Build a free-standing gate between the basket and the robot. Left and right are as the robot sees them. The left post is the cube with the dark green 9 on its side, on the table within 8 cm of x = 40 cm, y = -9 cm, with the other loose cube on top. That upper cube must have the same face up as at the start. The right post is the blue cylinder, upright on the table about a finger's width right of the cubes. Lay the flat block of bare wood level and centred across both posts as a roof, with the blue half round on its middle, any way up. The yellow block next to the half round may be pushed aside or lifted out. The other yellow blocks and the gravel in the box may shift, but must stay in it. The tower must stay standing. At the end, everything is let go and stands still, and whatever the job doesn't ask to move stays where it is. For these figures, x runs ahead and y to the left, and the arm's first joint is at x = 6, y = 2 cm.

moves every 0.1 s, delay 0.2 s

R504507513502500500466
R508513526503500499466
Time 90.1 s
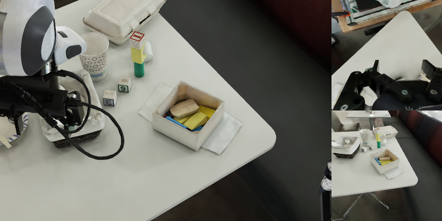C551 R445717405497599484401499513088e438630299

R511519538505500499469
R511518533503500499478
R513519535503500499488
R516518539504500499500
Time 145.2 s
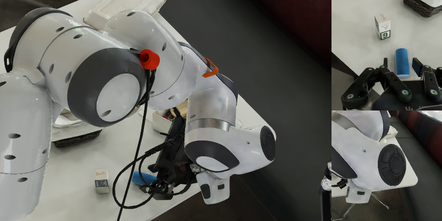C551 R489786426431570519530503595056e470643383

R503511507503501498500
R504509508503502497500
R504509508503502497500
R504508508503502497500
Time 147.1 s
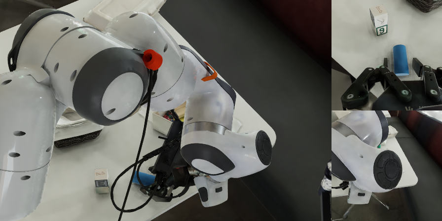C551 R490790428433571522531500595056e471644385

R500498500500500501460
R500498500500500500460
R500498500500500500466
R500498501500500500471
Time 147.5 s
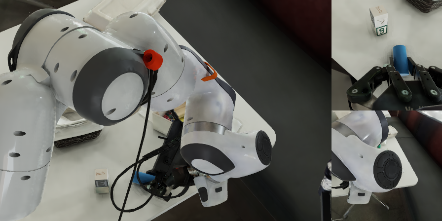C551 R490790428433571522531500595029e471644385

R499499500500500501471
R499499500500500501471
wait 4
R497484499
R495468499
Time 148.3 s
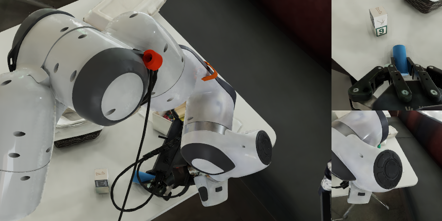C551 R490789428433571522531500595028e471644384

R483459498499498500490
R472455494498497499490
R473467491513482494490
R479480491528467489490
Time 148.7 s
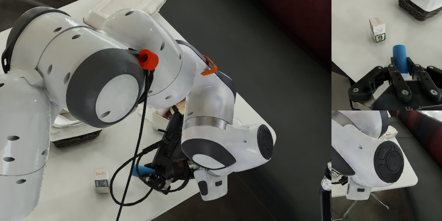C551 R488781429432569523530498595028e469640380

R487492490540455485490
R494501490546450483490
R499505491548448482490
R501505492549447481490
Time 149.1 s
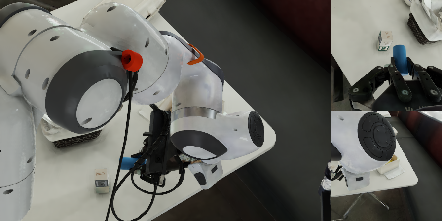C551 R482775429431569522499469595028e465635375

R502505493550447480490
R502505494551447480490
R502504494551447480490
R502504493551446480490
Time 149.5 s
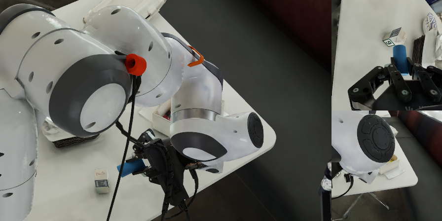C551 R482775429430568522445430545028e466635374

R503504493551446480490
R502504494551446480490
R502504494551446480490
R502504494551446480490
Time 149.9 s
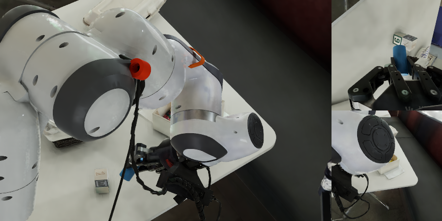C551 R482775429430568522429436471028e468635373

R503504494551446479490
R503504494551447480490
R494507493536462485490
R486511492521477489490
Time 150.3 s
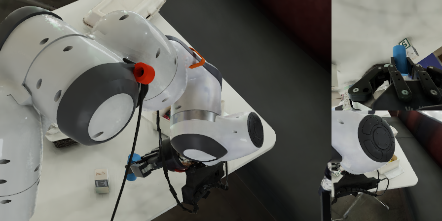C551 R482775429430568522453480414028e469635372

R486511492509489493490
R485512493504494495490
R487512495503497496490
R489512497502499496490
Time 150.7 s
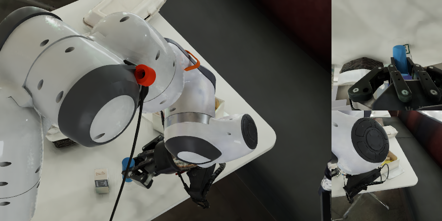C551 R478777427430568520470497405028e469634371

R493513498502500496490
R496514499502500496490e504501498
R498514500502500496490e507502498
R500515500502500497490
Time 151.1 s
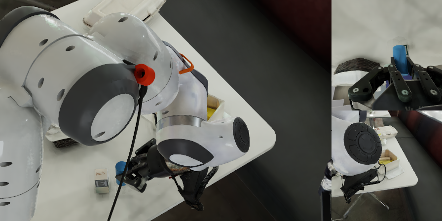C551 R475780426430569520471498404028e469634371

R502516498501500497490
R503518498
R502517498
R501515499
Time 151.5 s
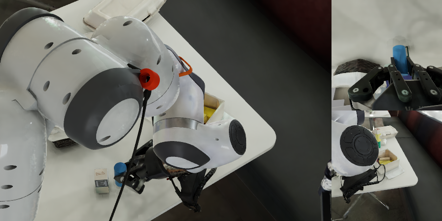C551 R475781426431569521470499405028e470635371

R502512500
R502510501
R503509501
R502508501e506503500
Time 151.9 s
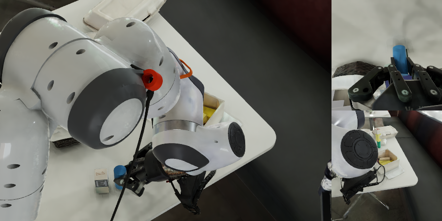C551 R475783426431570520470499404028e471636371

R501506501
R500503500
hold
hold
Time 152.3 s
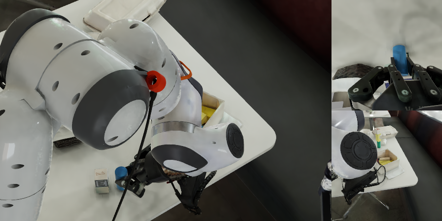C551 R475785427432570521470500404028e472636371

hold
hold
R500501499500500500523
R500501499500500500523
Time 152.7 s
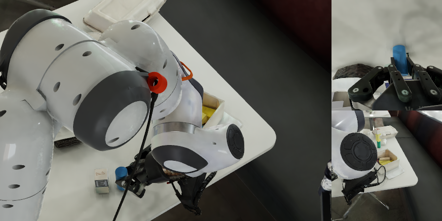C551 R475785427432570521470500405028e472636371

R500501499500500500523
R499500499500500500516
R499499500500500500507
hold
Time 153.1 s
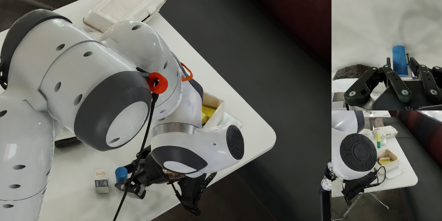C551 R475785426432571521470500405048e472636371

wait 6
R510477497
R520456495
R528448502498504497528
R532447509496508494528
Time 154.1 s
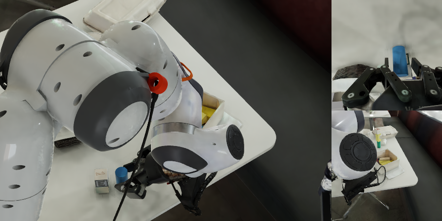C551 R477783426433571522470501405052e471635369

R529460521494513490525
R524473528492516488516
R523486534490518485507
R520492538489519485500
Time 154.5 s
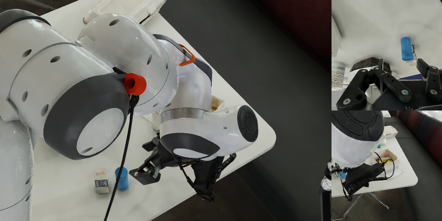C551 R488770432443577528459503409080e465630364

R519494540489520485500
R521494541489520485500
R524493541488520486500
R526493542487521486500
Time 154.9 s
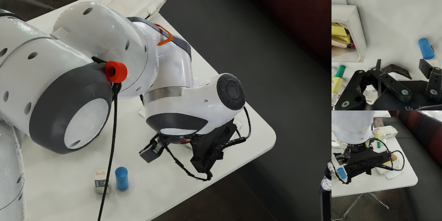C551 R494768443462588530443503418080e460628364

R527494544486521487500
R528496545486521487500
R529500546485521488500
R531503545485521488500
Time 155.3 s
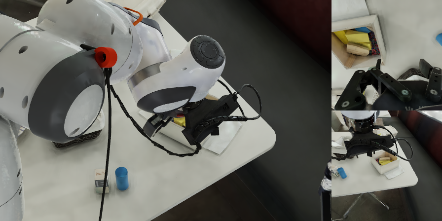C551 R500765453479594525430503429080e457628367

R525506534489516491500
R524507531489515492500
R522507527488514493500
R522505525487514494500
